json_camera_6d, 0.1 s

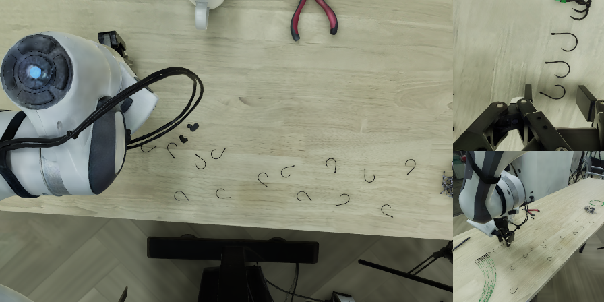R -171 -125 726, 1 -15 99, -13 -98 -15, 53. Camera 751, -2 15 -99
{"arm": {"position": [-0.171, -0.125, 0.726], "rotation": [-0.992, 0.123, 0.033, -0.127, -0.981, -0.148], "gripper": 0.053}}

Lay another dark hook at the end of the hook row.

{"arm": {"position": [-0.177, -0.101, 0.710], "rotation": [-0.965, 0.255, 0.056, -0.260, -0.956, -0.137], "gripper": 0.054}}
